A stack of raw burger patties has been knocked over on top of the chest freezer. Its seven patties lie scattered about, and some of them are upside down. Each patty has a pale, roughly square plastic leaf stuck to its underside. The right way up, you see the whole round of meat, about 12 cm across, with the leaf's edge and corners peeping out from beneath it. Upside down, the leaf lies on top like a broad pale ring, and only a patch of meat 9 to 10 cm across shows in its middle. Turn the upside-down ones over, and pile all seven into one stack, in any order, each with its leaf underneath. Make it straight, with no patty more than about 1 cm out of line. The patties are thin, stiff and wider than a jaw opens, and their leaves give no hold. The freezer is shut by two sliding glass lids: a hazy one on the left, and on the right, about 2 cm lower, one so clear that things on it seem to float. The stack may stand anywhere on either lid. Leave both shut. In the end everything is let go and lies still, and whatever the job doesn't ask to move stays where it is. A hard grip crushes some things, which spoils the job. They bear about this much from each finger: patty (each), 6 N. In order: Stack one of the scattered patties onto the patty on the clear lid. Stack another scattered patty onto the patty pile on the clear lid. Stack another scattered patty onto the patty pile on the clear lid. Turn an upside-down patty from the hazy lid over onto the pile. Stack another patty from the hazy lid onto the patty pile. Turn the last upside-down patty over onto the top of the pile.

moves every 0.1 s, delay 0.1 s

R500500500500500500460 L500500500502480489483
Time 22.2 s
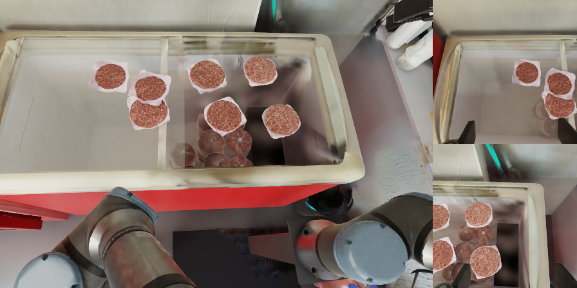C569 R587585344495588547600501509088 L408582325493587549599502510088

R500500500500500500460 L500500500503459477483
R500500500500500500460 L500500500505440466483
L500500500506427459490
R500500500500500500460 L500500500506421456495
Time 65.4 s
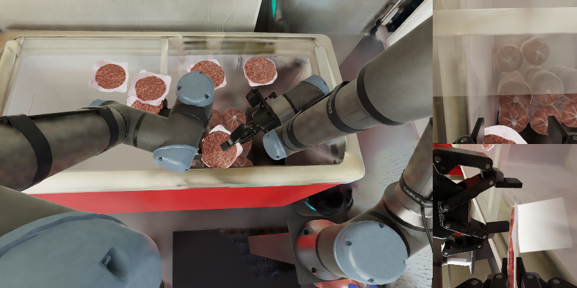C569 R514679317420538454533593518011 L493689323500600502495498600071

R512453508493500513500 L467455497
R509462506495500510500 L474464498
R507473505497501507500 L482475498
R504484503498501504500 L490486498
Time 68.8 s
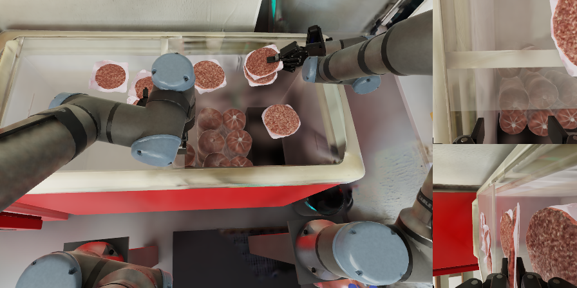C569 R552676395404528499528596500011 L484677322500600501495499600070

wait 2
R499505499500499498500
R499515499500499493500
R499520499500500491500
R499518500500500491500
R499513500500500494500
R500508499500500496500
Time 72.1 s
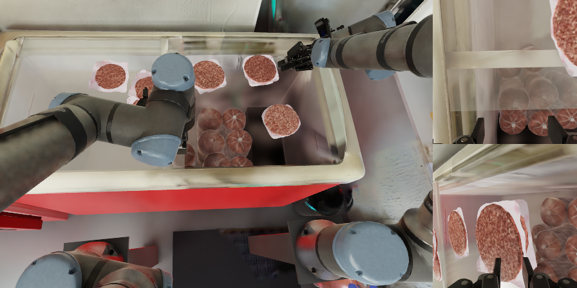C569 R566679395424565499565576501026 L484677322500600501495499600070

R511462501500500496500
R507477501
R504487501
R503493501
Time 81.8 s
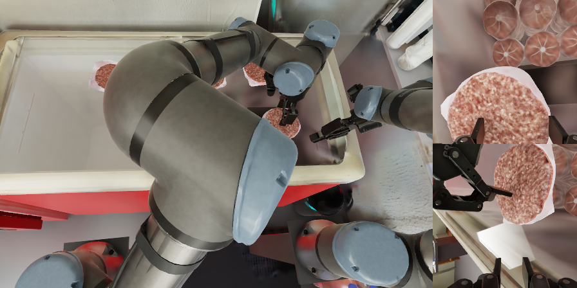C569 R582677325424562480560579516026 L564691349498598482506518598071

L501499503
L501499503
L501499503
hold
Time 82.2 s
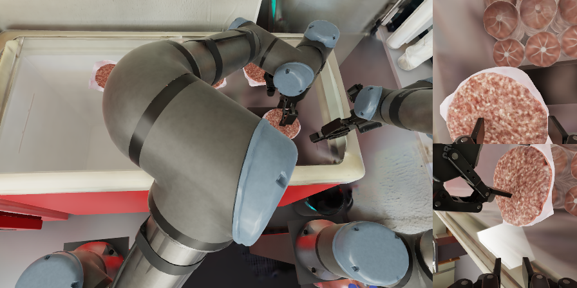C569 R582677325424562480560579516026 L564691349498598482506518598071

L501499502
L503498504
L503498505
L503498504
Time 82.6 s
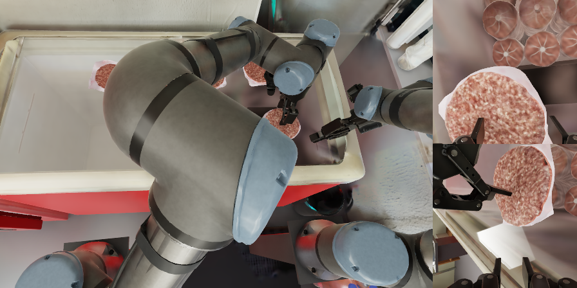C569 R582677325424562480560579516026 L564690350499598482506518598071

L502498503
L501499502
hold
hold
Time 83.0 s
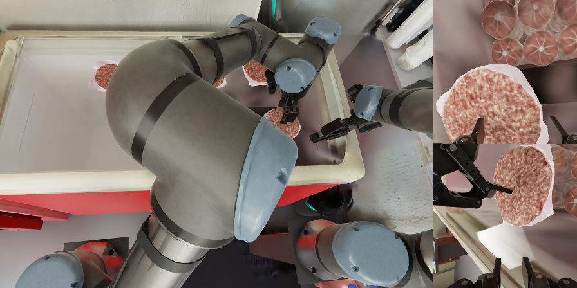C569 R582677325424562480560579516026 L565690351499598482506518598071

L500501498
L500502496
L500502495
L500503493
L500501493
L501500493
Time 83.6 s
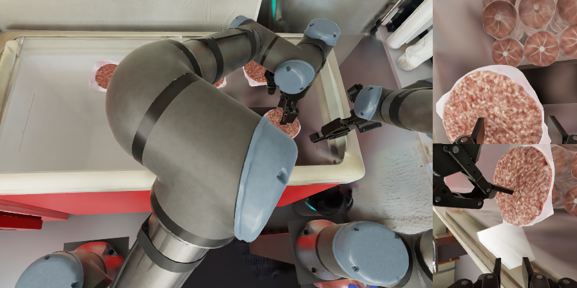C569 R582677325424562480560579516026 L565691350499598482506518598071

L500499492
L500499492
L500499491
L500499490
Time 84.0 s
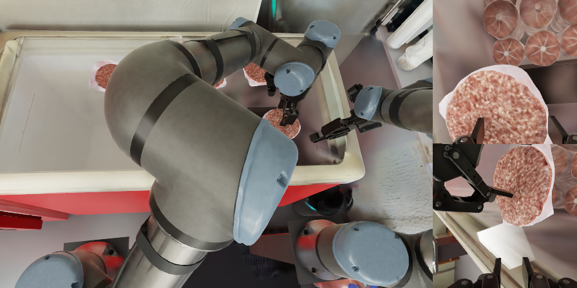C569 R582677325424562480560579516026 L565691349499598482506518598071

L500499489
L500499487
L500499486
L499499485
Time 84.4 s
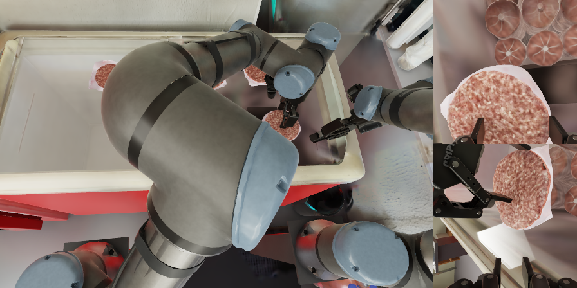C569 R582677325424562480560579516026 L564691346499598482506518598071

L499499483
L499499482
L499499481500499500500
L499499480
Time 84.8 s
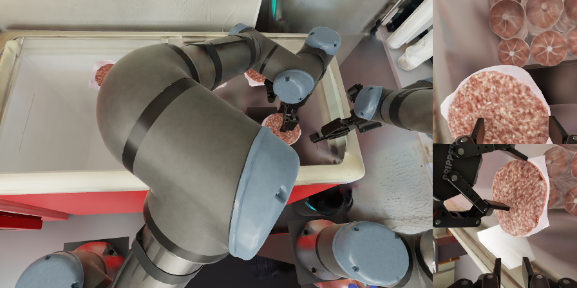C569 R582677325424562480560579516026 L564691343499598482506518598071

L500499479
L500499478
L500499478
L500500500
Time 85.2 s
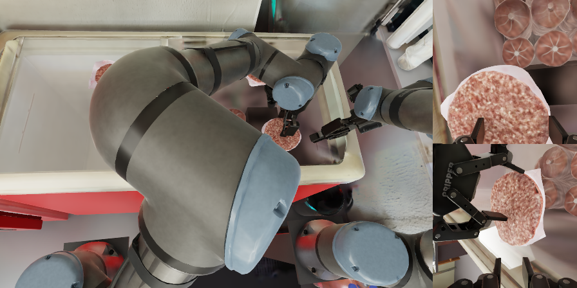C569 R582677325424562480560579516026 L564691339499598482505518598071

L500500500
L500500503
L500500503
hold
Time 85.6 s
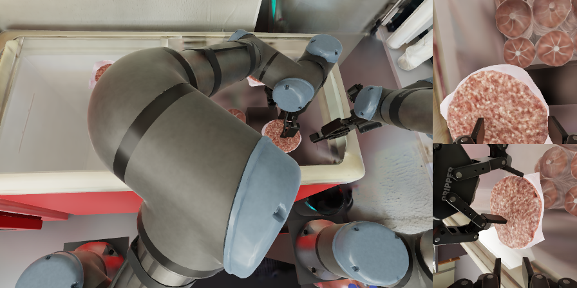C569 R582677325424562480560579516026 L564691339499598482505518598071

hold
L500499502
L501498505
L502497506
L501497505
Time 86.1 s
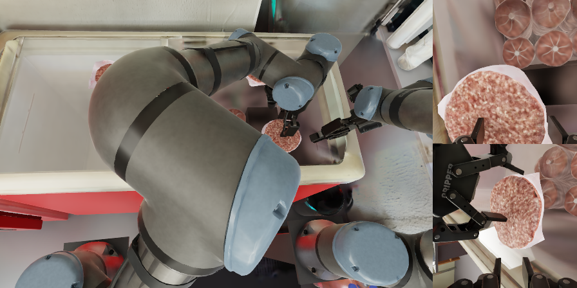C569 R582677325424562480560579516026 L564690340499598482505518598071

L501498503
L500499502
hold
hold
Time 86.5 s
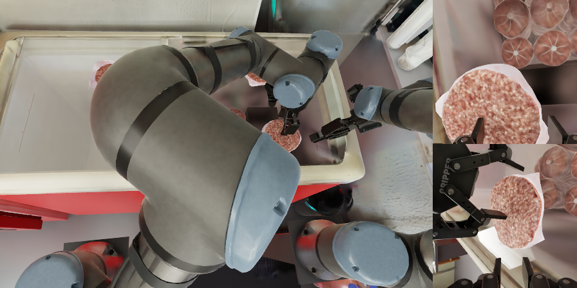C569 R582677325424562480560579516026 L564690341499598482505518598071

hold
L500501498
L500502496
L500502495
L500502493
L500501493
L501500493
L501499492
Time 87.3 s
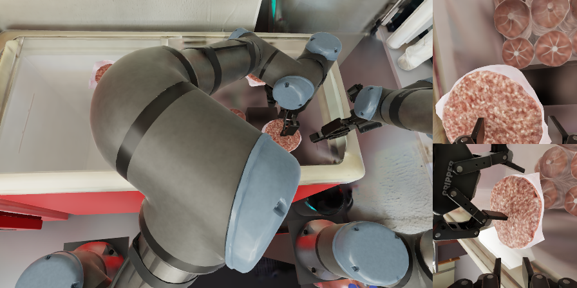C569 R582677325424562480560579516026 L564691340499598482505518598071

L500499492
L500499491
L500499490
L500499489
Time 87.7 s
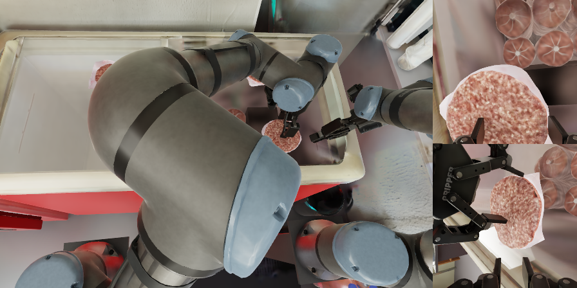C569 R582677325424562480560579516026 L564691338499598482505518598071

L500499487
L500499486
L500499486
L501499486
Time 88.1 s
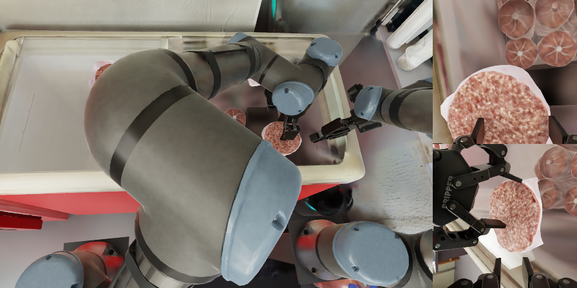C569 R582677325424562480560579516026 L564691335499598482505518598071

L501499486
L501499485
L500499485
L500499488
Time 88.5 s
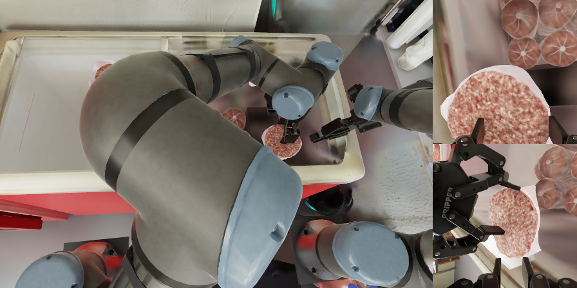C569 R582677325424562480560579516026 L564691333499598482505518598071

L500499489
L500499489500499500500
L501498490
L501498490
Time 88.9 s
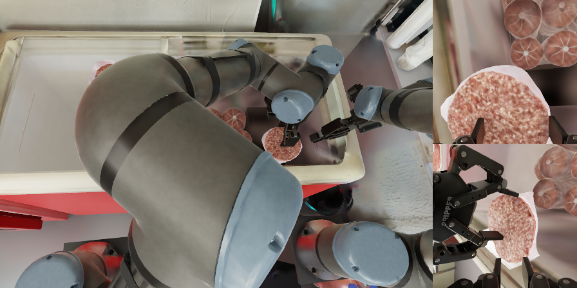C569 R582677325424562480560579516026 L563691330499598482505518598071

L501498490
L501498490
L501498492
L501498493
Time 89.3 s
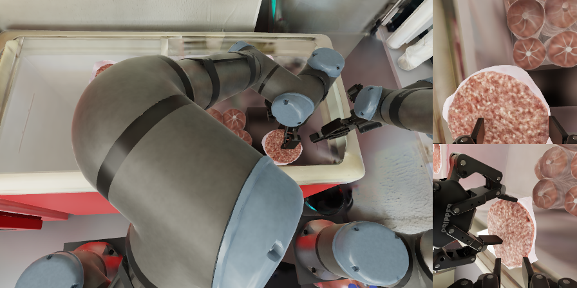C569 R582677325424562480560579516026 L563691328498598482504518598071

L501498493
L501498493
L501498494
L501498494
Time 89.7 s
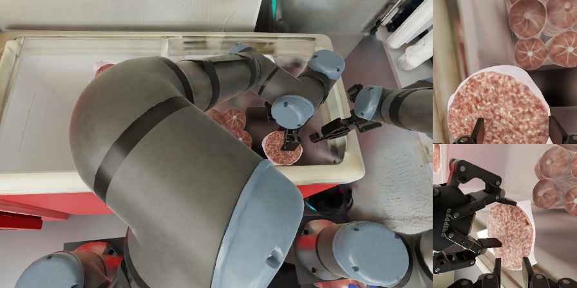C569 R582677325424562480560579516026 L563691327498598482504518598071

L501498494
L501498494
L501498494
L501498494
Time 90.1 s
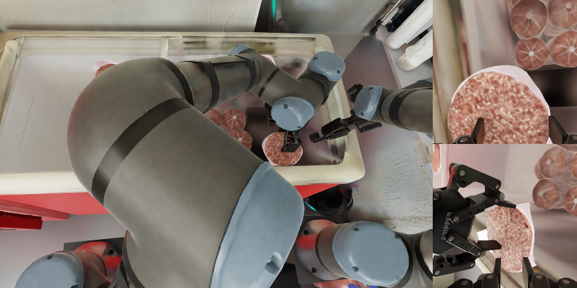C569 R582677325424562480560579516026 L563691326498598482504518598071

L501498495
L501498495
L500498497501496499500
L500498498501493499500
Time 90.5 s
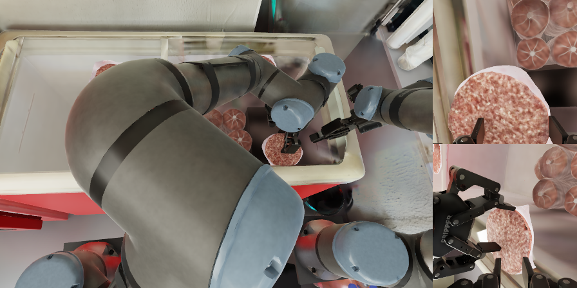C569 R582677325424562480560579516026 L563691325499598482504518598071

L499498500501490499500
L499498500500491500500
L499498501500493500500
L500498501500496500500
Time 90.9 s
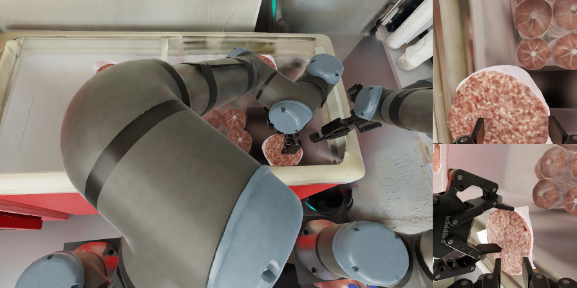C569 R582677325424562480560579516026 L563691325500598482497518598071

L500498500
L500498500
L500498500
L500498500
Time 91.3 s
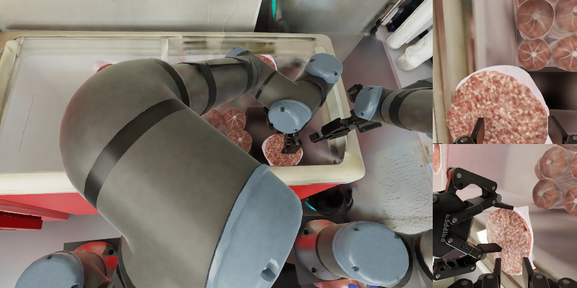C569 R582677325424562480560579516026 L563691325500598482495518598071

hold
hold
hold
hold
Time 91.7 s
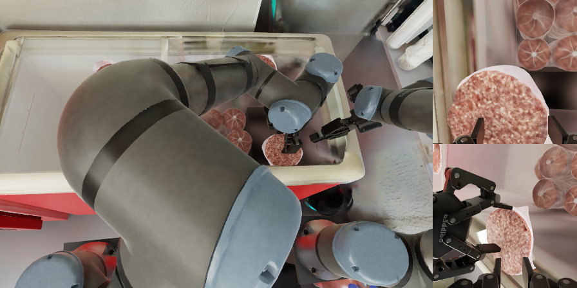C569 R582677325424562480560579516026 L563690325500598483495517598071

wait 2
R495500498
R491500497 L500500499
R487499495500501500500
R487499496
R490503497
R493506498
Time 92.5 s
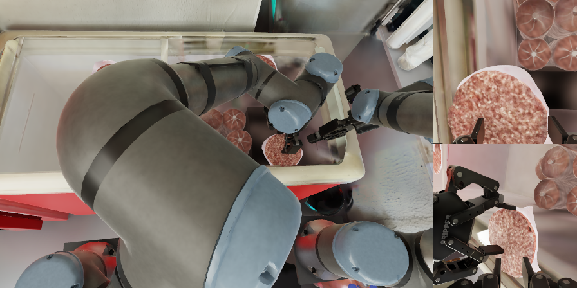C569 R579677324424562481560579516026 L563690325500598482495518598071

R496509498
R497511499
R498512499
R498511499
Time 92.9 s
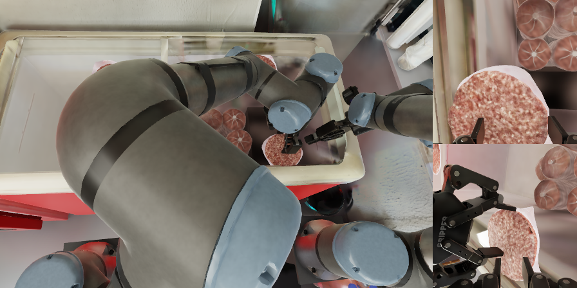C569 R578679324424562481560579516026 L563690325500598483495517598071

R498510499
R499509499
R499507499
R499507499
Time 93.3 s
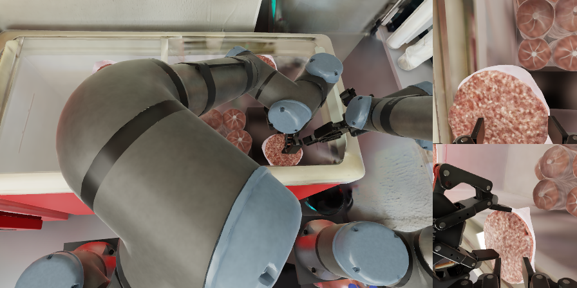C569 R578681324424562481560579516026 L563690325500598483495517598071

R499507499 L500500499
R499506499
R499506499
R499505499
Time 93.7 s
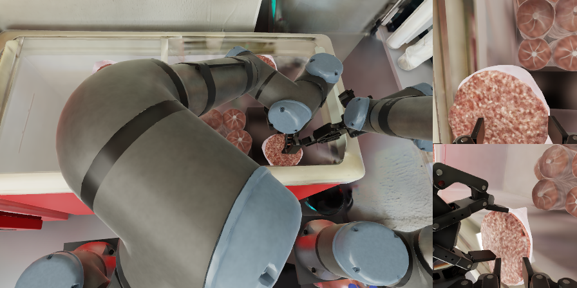C569 R578683324424562481560579516026 L563690325500598482495518598071

R499505499 L500500499
R499505499
R500505499 L500501499
R500505499 L500501499
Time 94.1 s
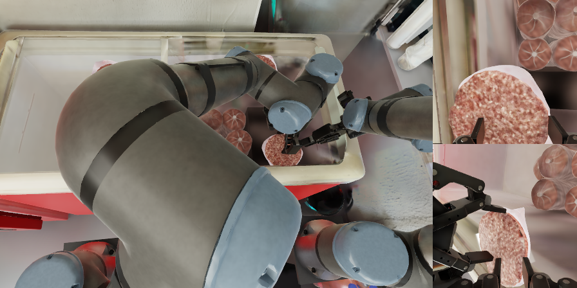C569 R578684324424562481560579516026 L563690325500598483495517598071

R500505500 L500501498
R500505500
R499505500 L500501498
R499505499 L500501498
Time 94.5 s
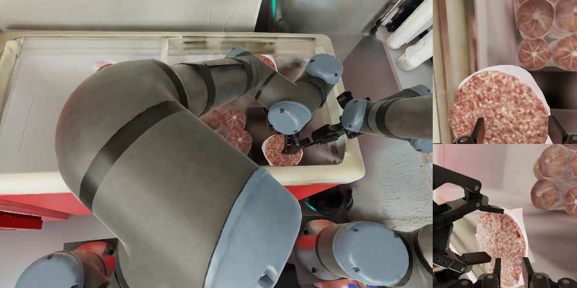C569 R578685324424562481560579516026 L563690325501599483495517598071

R499505499 L500501498
R499504499 L500501498
R500503499 L500501498
L500501498
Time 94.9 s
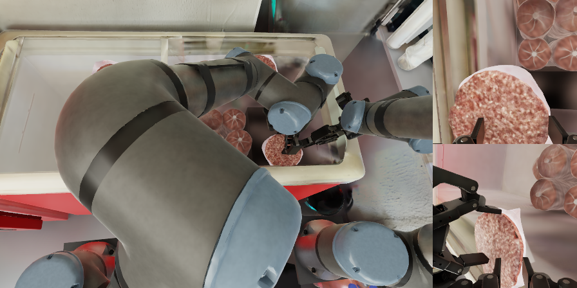C569 R577686324424562481560579516026 L563690325501599483495517598071

L500501498
L500501498
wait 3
L500499498
L500498498
L500496498
L500495498
L500494499
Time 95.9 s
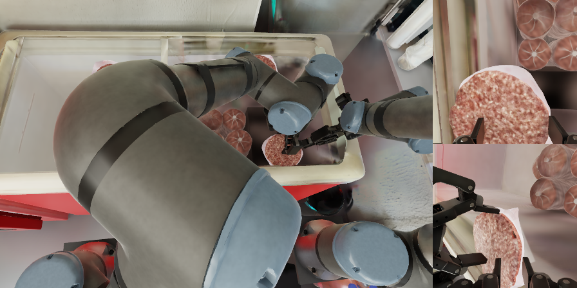C569 R577686323424562481560579515026 L563690324501599483495517598071

L501494499
L501494499
L501494498
L501493498
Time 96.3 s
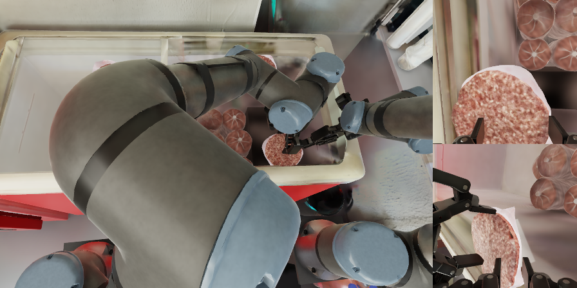C569 R577686323424562481560579515026 L563688324500599483495517598071

L501493498
L500493498
L500493498
L500493498
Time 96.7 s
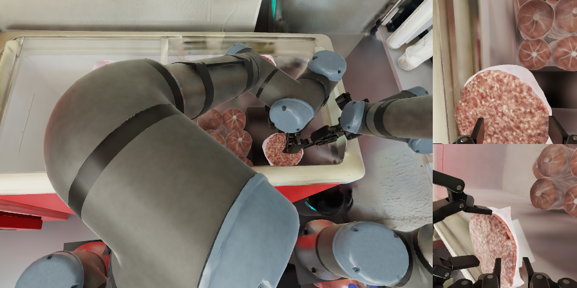C569 R577686323424562481560579515026 L563687324500599483495517598071

L501493498
L501495498
L501496499
L501498499
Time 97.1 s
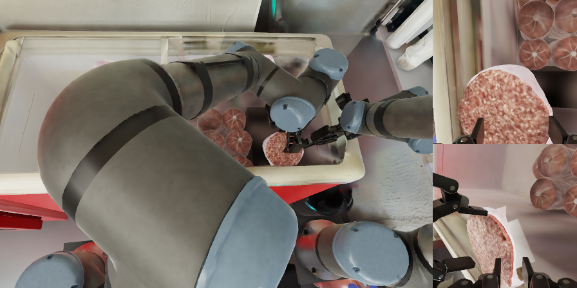C569 R577686323424562481560579515026 L563685324500599483495517598071

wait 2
R495500499
R491501498
R485500497
R481500495
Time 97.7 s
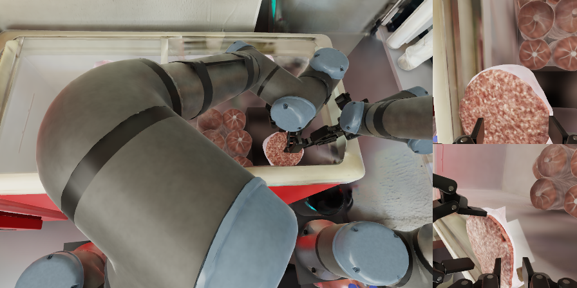C569 R576686323424562481560579515026 L563685324500599483495517598071

R481499495499500501500 L500500504
R483498496499500502500 L500500509
R488498497 L494501508501500500500
R492498498 L488503508502500500500
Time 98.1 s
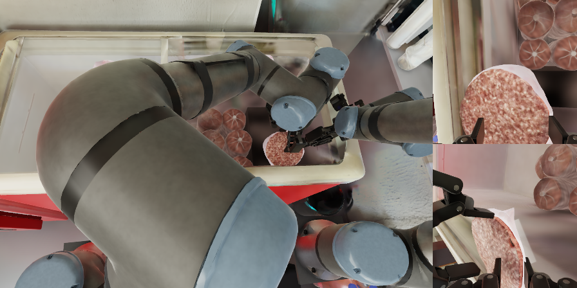C569 R572686322423561480559579515026 L563685325501599483495517598071

R496499499 L482505506504500500500
R497499499 L478505503505500500500
L476503502505500500500
L475504501505500500500
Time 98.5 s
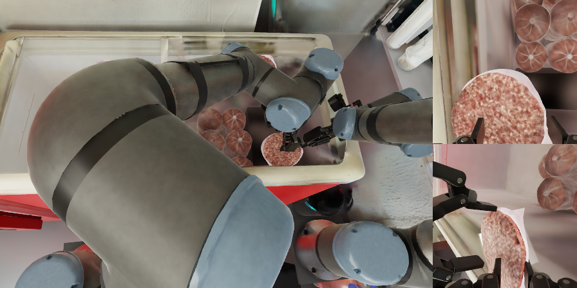C569 R571686322423560480558580515026 L559686326500599486495514599071

L480503501504500500500
L480503501505500500500
L480503501505500500500
L478504501506500500500
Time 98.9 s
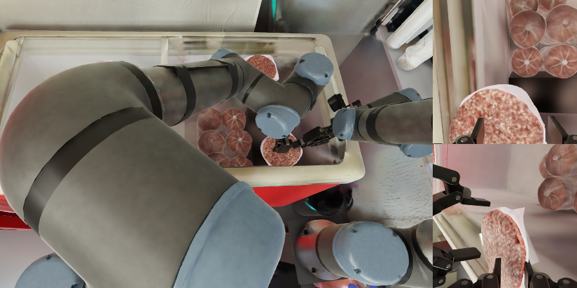C569 R571685322423560480558580515026 L554687325500599489495511599071

L477505501506500500500
L476505501506500501500
L480504501505500501500
L481505501506500501500
